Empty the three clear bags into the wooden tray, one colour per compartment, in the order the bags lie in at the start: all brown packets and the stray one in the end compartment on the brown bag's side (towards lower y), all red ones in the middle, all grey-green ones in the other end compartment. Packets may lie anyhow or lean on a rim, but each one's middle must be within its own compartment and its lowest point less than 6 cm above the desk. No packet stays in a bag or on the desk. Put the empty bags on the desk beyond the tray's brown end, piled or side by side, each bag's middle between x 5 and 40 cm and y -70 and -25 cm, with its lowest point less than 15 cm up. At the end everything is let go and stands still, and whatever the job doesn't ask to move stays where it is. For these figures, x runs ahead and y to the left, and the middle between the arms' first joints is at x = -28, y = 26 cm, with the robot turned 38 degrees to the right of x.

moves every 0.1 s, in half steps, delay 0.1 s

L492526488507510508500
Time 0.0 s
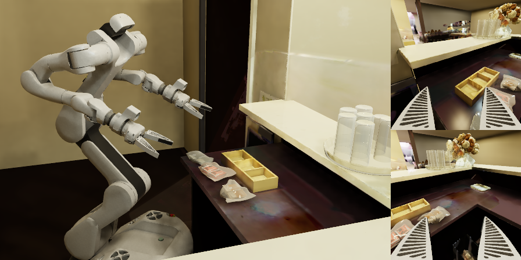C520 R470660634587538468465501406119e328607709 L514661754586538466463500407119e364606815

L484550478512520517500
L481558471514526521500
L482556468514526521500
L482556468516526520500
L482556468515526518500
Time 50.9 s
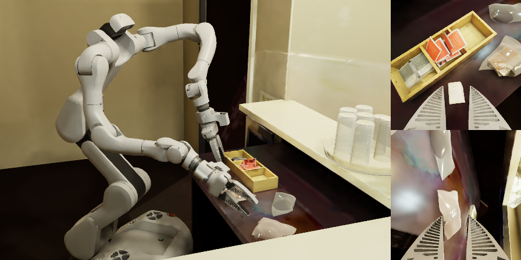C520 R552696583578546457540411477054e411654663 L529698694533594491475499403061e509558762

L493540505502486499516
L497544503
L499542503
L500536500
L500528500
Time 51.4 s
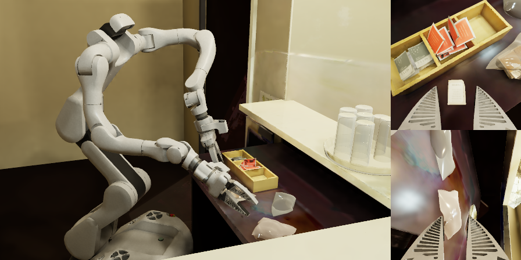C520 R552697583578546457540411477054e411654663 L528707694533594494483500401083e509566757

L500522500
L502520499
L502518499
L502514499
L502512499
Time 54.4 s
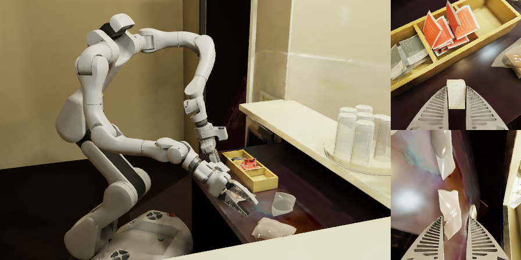C520 R552697583578546457540411477054e410654664 L528715694534594494484500401040e509571755

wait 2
R476484511502500499500 L500486500500502500508
R453468523503500497500 L500472500500504500500
R443470520505502496500 L502466499500506500500
R454486519514504493500 L502448499500512500500
R462492520522506490500 L502430499500518500500
R472498516518504491500 L506438500499516498500
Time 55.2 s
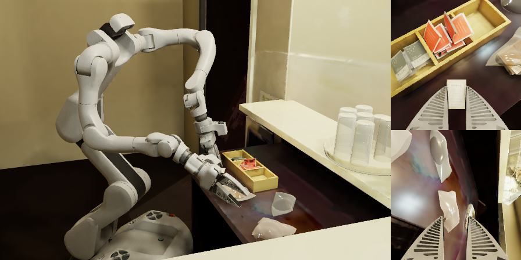C520 R543690588579545459536411471054e401656667 L527707694533594492477500403040e509565758

R478500516521504488506 L513438495499518498500
R480502516528506484506 L516430492499524498500
R484502514522504486500 L516440492499520498500
R485502516522504486500 L534460482499520498500
R483502517526506484500 L552472469497526497500
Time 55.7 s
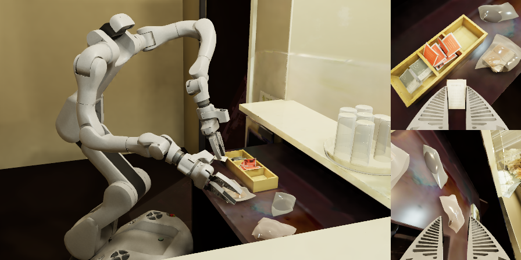C520 R539690592583543465525415454058e397656672 L530693692532594486460500408040e508552764

R486502514523504487500 L553478475496520495500
R488502513521504488506 L553488475499516496500e493488487
R486500514521504486506 L560494466499520496500e495498480
R484500514522504486500 L569494461498522494500
R488502508514504493500 L539498480499514498500
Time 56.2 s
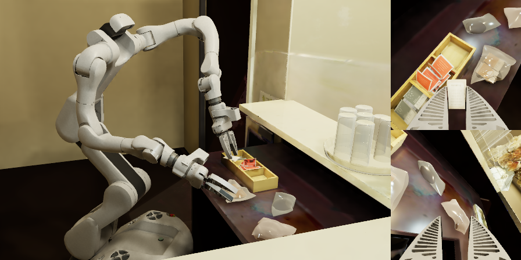C520 R536690595587540470513423437063e395656677 L544689684531592477443499418040e507550763

R490500508514504493500 L537500478499514498500
R487500511521504488500 L552500469499520496500
R483500510525504487500 L562502465499522496500
R488500508516502492500 L536504481499512498500
R488500508516502492500 L537504478499512498500e502520487
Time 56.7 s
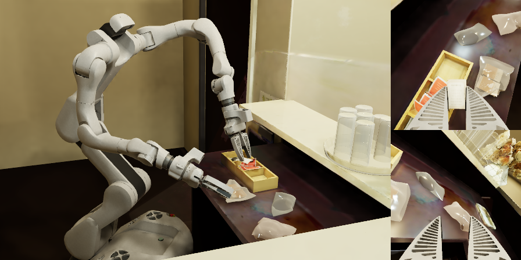C520 R533690598589537473505433426063e394656680 L556689676530591471431499427040e506552757

R487500511522502490500 L550502467499520496500
R486502514524502489500 L560504466497522497500
R483500517532502489500 L554516468497520499500
R479502518538502487500e487500505 L553530470499518498500
R477500519538504487500e484500503 L529550481501510497500
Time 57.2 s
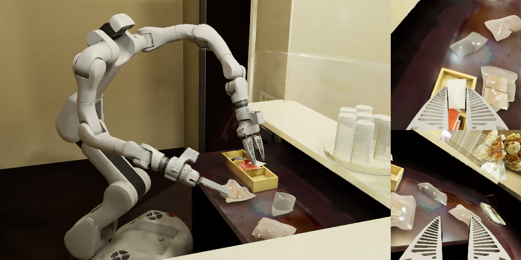C520 R531689602592533480498451413063e394655683 L570690668527589463420499440040e506559751

R475506513535502490500 L506560492
R482504509523502494500 L497546497
R487504507520502495500 L501534496e502534499
R488500508519502493500 L503532497e502532499
R487500505517502494500e483500495 L499538509
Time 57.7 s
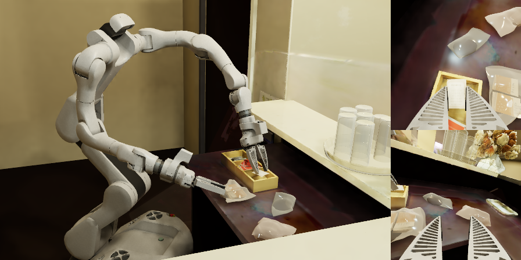C520 R527689605594530486494473404063e393655684 L572700666526589462418500443040e505570745

R489502506515500495500e480502490 L499530504
R489506506512500498500 L501520497
R493504505508500499500 L501514497
R491502505511502496500 L501508497500502500518
R489498504515502495500 L501502497498502501518
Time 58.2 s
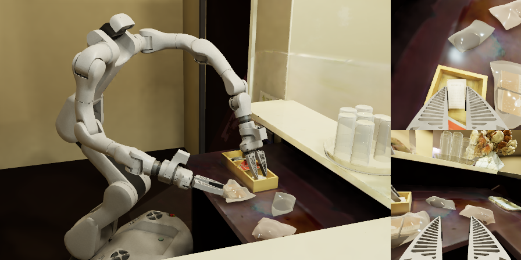C520 R526689607595528489493484402063e391655683 L572706667526589463418500442044e504574744

R487502507517500494500e485500495 L502500499499500498511
R489502504517502494500e485500493
R489506504514502497500
R492502507510500499500 L506498498
R495500504 L504498499
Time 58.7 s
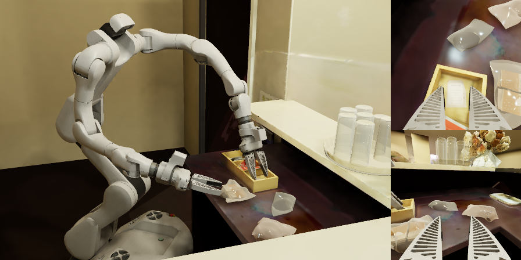C520 R524690608596525491492496400063e389655683 L572707667526589463418500443057e504575744

R495498498
R497498497
R497498497
R497498497
hold
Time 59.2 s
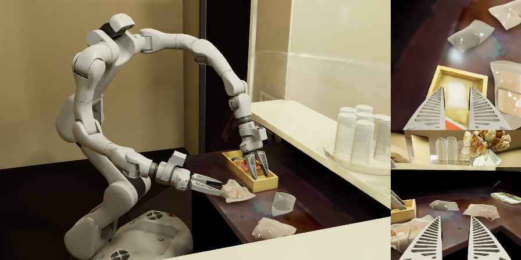C520 R524690609596525492492497400063e389655683 L572707667526589463418500443057e505574744

hold
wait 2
R492500507516500497500 L499470498
R486500515530498494500 L497440499
R490502512524498496500 L500446500
R490502512526500495500 L482462496501506502510
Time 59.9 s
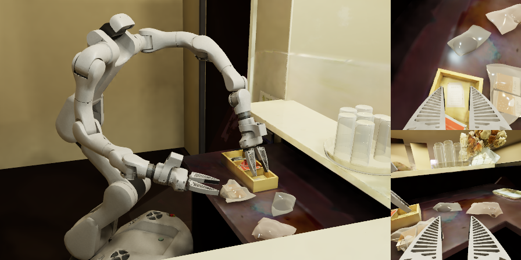C520 R521689610597523495493510401063e389655683 L572700666526589462418500443057e505570745

R489498517534500494500e493500492 L460468489503510503510
R489500517534498494500e491502486 L442482480503512503523
R486508514529496498500 L434500477505512502520e502492506
R487506511525498498500 L437508478503512503511e502502506
R490502512525498498500 L437520489505512502520
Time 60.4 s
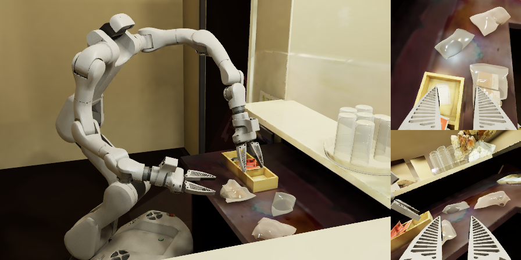C520 R518689614598519503495537407063e388655682 L560695661522590462413500450084e505564747

R492500513527498497500 L435518485505514502518
R493498511525498498500 L437512478503514503510
R498498507515498499500e493502487 L461506486503508501500
R499498504512498498500e491502486 L469506490503506501518
R496504508513498500500 L466504489503508501518
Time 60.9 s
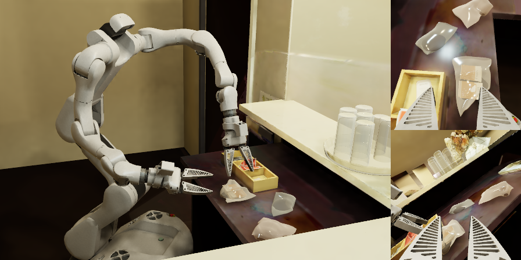C520 R516688616599516507498554416063e388656681 L548698657517591462409500458106e505564746

R494506508511498502500 L464506489503508501510
R495502504509498501500 L472504493503506501500e502508499
R499498503508500499500 L479504495e503508501
R498500501506500500500 L480512503503504501500
L484510502
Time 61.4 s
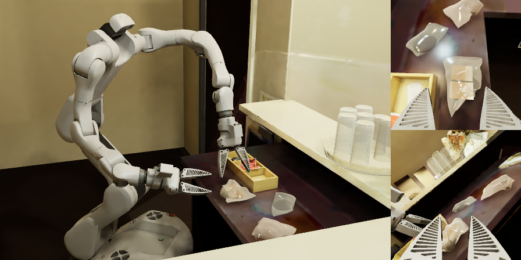C520 R514689618598515510498562421063e388656680 L542698654515591462408499462119e504564745

R502500499504500499500 L485508501
R503498501 L485506499503504501500
R503498501504500499500 L484506497
R501496502506498498500e495500491 L487506498
Re494500489 L492504501
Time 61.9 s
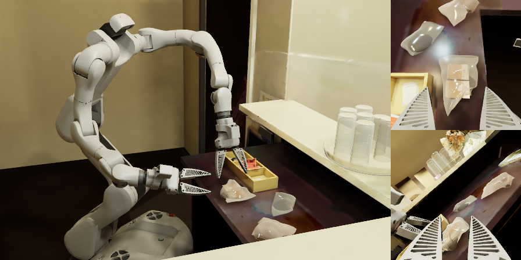C520 R514689619598514511499564424063e388656680 L539699654514592463407500463119e504564744

L492504501
R503504503 L492504501
R503504503 L492504501
R503504503 L494504500
L496504501
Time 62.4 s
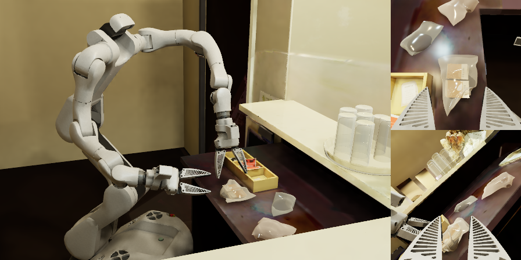C520 R514689618598514511500565424063e387656678 L539699654514592463407500464119e504565744

hold
hold
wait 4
R506498511517498500500 L500520500
R509498524532496501500 L499540498
R509500524539496501500 L497548499
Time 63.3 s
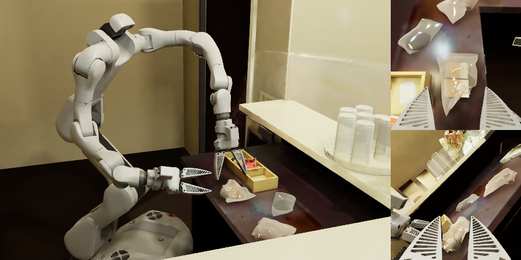C520 R515689621598513514501571430063e389656677 L538702654514592463407499464119e504566743

R509500524540496500500 L499546496
R509498524540494500500 L501540497
R511496526540494500500 L501534497
R511496524541492502500 L499526498
R511498524539492503500 L501518497
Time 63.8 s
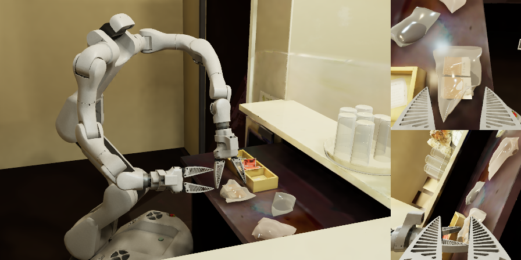C520 R517689628597507523503591459063e396656674 L538712654513592464407499464119e503573741

R510498522537492504500 L501510497500502500494
R511496524540492505500 L503502497499502498494
R511496524540492505500 L502500499501500497488
R511494526540492505500e521496469 L503500501500500500488
R507496513522496503500e505498477 L502500499500500500488e505506507
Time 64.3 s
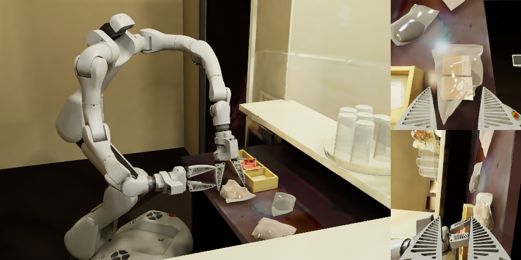C520 R520688635595501531501600494063e404655669 L538713654513592463407500464108e502575740

R499504504505498502500 L504500501500500500488
L502490506500498500494
L501474504500500500494
L499454498500500500494
Re483502487 L498442494499500498504
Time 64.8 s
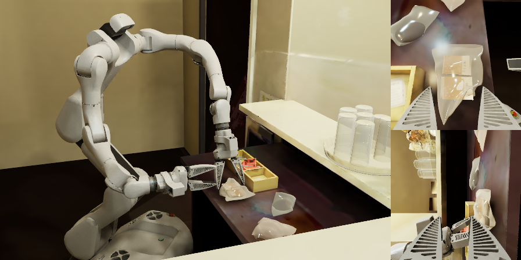C520 R520689636595500532500600500063e404655666 L537711654513592464407499464108e503573742

Re478502487 L500434494
R492514494 L501436496500502500500
R496504501 L502444495
L501454496499504498500e507480519
Re476502485 L501462496e507486519
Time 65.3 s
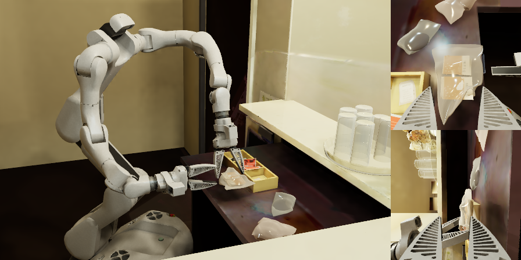C520 R520688636595500532500600500063e402655665 L537697653513592464406500465108e504565745

Re472500482 L503472501
R495508493 L504476499
L501476496498502501500
L501480496
Re477500483 L501482496
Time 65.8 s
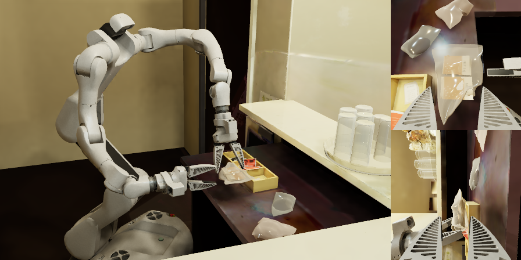C520 R520688636595500532500600500063e399656664 L537692654513592464406500466108e505562747

Re472500482 L501482496
R495508493 L501482496
L501482496
L498486494
Re483498487 L498490494
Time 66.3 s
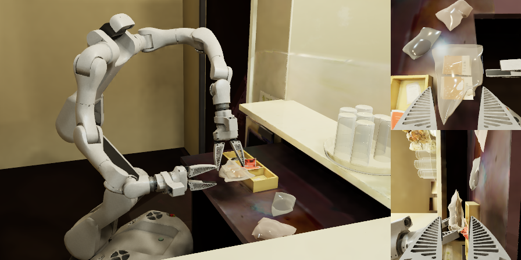C520 R520688636595500532500600500063e396656662 L537690654513592463406500466108e505560748

Re485498488 L501492496
R497506497 L501492496
L501492496
L502496499
hold
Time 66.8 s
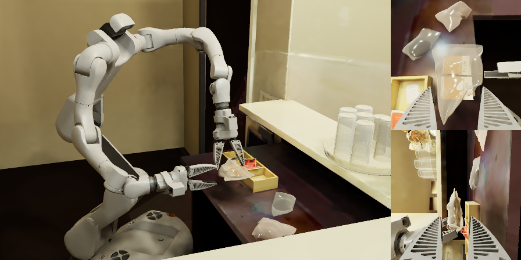C520 R520688636595500532500600500063e394656661 L536689653512592463406499466108e505560748

hold
hold
hold
hold
R526498508500498500500
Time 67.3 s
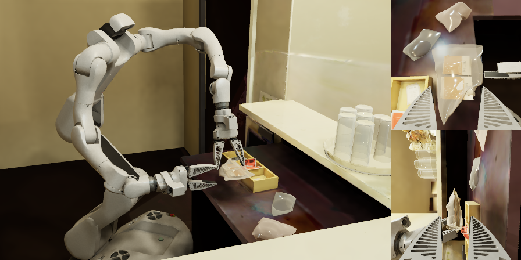C520 R520688636595500532500600500063e394655661 L537688653513592463406500467108e505560748

R550496516497496499500
R544490510
R539494507
R541498513e519498493
R543496514e519498493
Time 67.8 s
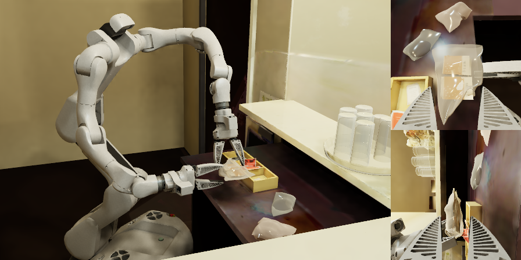C520 R528689640594500534500600499063e399655660 L537688653513592463406500467108e505560748

R533494503
R521492499
R518492502499498498495
R521494505499498498495
R520494503499500498493
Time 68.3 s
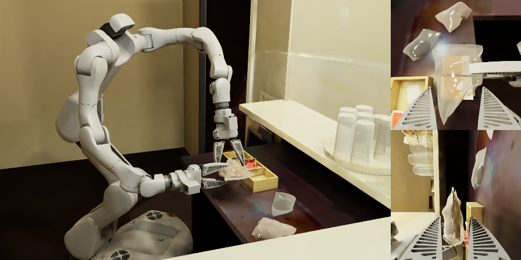C520 R534689641594500534500600499060e402655660 L537688653513592463406500467108e505560748

R516496503500500500493
R515496505500500500494
R515496507
R515496507
R512498504
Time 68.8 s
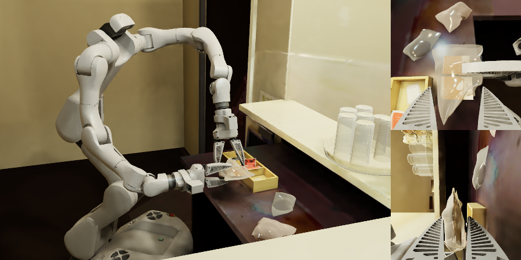C520 R537688642594500534500600500052e404655660 L537688653513592463406500467108e505560748

R510498503498500501495e498500494
R508498504498500501495e497500492
R503496497497500499493
R501498497499500498493
R500498500500500500493
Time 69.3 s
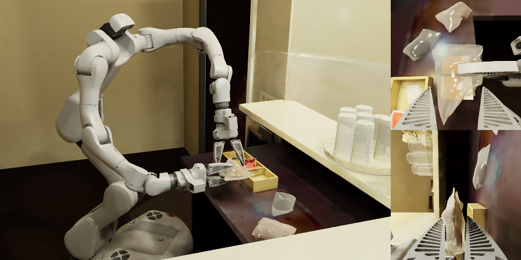C520 R539688643594500534500600499044e404654660 L536688653513592463406500467108e505560748

R502500499500500500493
R502500499500500500493
R499500498500500500493
R502500499498500501495
R502500499498500501507
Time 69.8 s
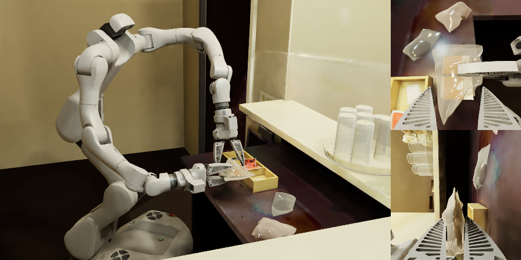C520 R539688643594500534500600499040e404654660 L536688653513592463406500467108e505560748

hold
hold
hold
L500500500500502500514
L500500500500502500513
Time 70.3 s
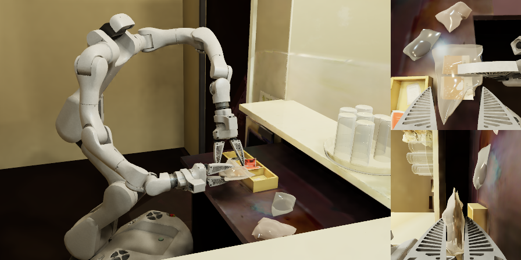C520 R539688643594500534500600499040e404654660 L536688653513592463406500467109e505560748

L503500501500500500509
R500496500
R500496500
hold
hold
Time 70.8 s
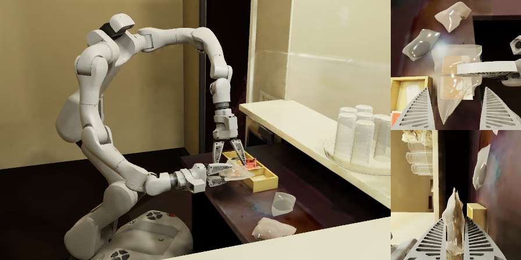C520 R539688643594501534500600498040e404654660 L536689653512592463406499467119e505559749

L498476518
L495452534499498498500
L497448533
L503460544495496498500
L506468559493492498500
L508472565490490497500
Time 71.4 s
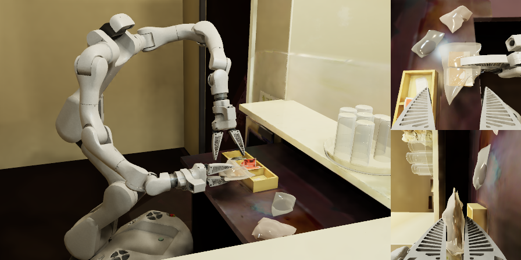C520 R539688643594501534500600498040e404654660 L536680662515591462406501465119e507553760

L512476564490488497500e512504604
L511480566490488497500e507512604
L510488575492488496500
L506492553493492498500
R500500500475500490500 L510484547493492498500
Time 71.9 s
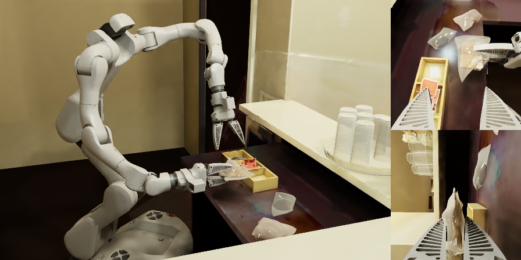C520 R539688643594500534500600499040e404655660 L539676679521588458410501457119e509553784

R500500500448500480500 L510484558490490497500
R498506501435498479500 L513482567490490495500e478518599
R497506497454500485500 L509484548492492496500
R497504499454500485500 L504492554493490498500
R498508505443498482500 L506490564493490498500
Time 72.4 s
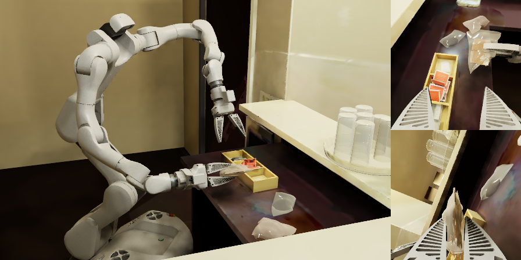C520 R539687642594499534515591461040e399655659 L541672693527585454413501451119e505555803

R496502501437500478500 L512484570490488497500
R496502501456500484500 L509484548492492496500
R497504503439500477500 L502490518
R498508505408498469500 L500494500
R497502503397498462500 L499496496
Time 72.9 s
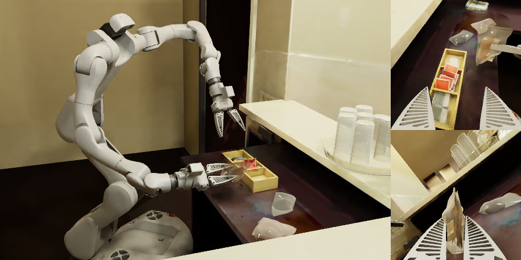C520 R539688642594500534529552420040e395655660 L543671705531582453416501446119e498558816

R499498503397500462500 L498496494
R503492501397500460500 L498498494
R503490503397498460500 L498498494
R504490501404498464500 L497498497
R503488503441498477500
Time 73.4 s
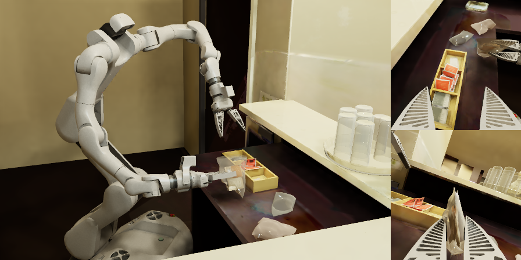C520 R539689642594501533531457415040e399655657 L543670705531582452416500446119e498558816

R501490504436496474500
R502496499409498466500
R501492497400498464500
R500488500421496469500
R525492506435502479500
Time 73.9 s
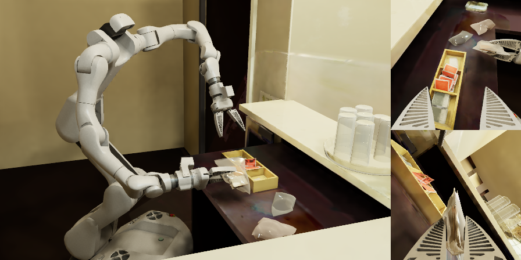C520 R540688642594501534517412455040e401653652 L543670705531582452416500446119e498558816

R554504515454510491500
R543504512478508497500
R545504514480508497500
R561510516470512498500
R550498514478508497500
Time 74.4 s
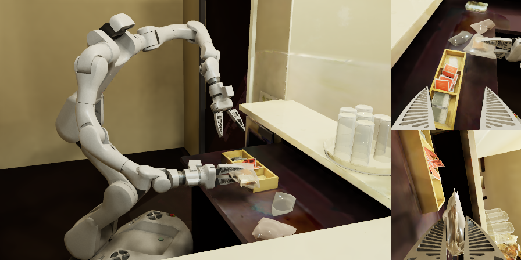C520 R550690644596505526508401487040e401654654 L543670705531582452416500446119e498558816

R551494512477508495500
R565502515469512496500e531502538
R552494513477510495500e526502531
R546492515477508495500
R552502513467508497500
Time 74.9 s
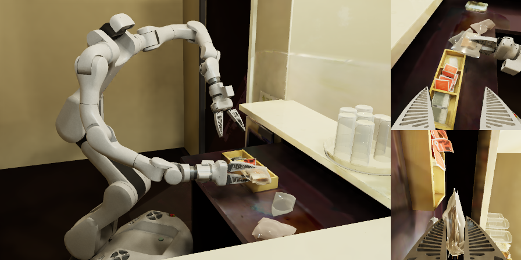C520 R562691646598507516506401508040e405655661 L543670705531582452416500446119e498558816

R544498510462504494500
R529500503461500493500
R513502502464498494500
R506502500466498495500
R503500503469498496500
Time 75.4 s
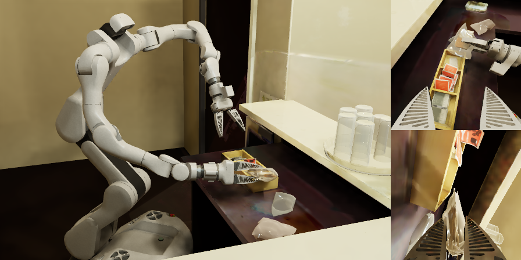C520 R569692648599507511502407538040e409654663 L543670705531582452416500446119e498558816

R502498506471498497500
R503494508473498497500
R501494508473498497500
R501490508476498498500
R499484509478498497500
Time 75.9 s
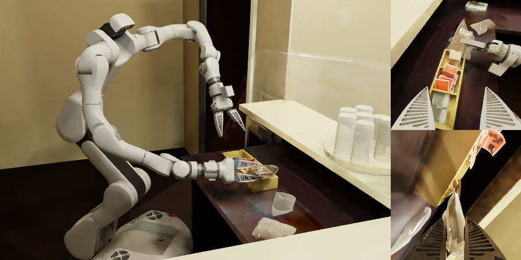C520 R570690649599507511499419558040e407654662 L543670705531582452416500446119e498558816

R498482511478496497500
R496482512476496498500
R496480512474498499500
R496478514474498499500 Le502490495
R498478518471496497500 Le502490495
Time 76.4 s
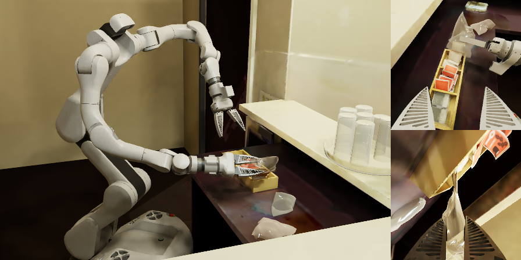C520 R570684651599507511497432573040e404655660 L542671705531582452416500446119e498557816

R498478518471496497500 L504492494
R499482522467498497500
R501488525464496496500 L497506503
R500494530463496496500 L499506503
R504494530460496495500
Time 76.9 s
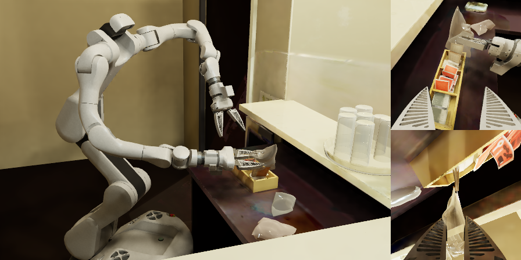C520 R570680656599507511494454589040e402655658 L543670704531582452416500446119e498556816

R508492533459496493500
R507494531459496493500
R505498532460498495500
R507500531460498495500
R506496521475496496500
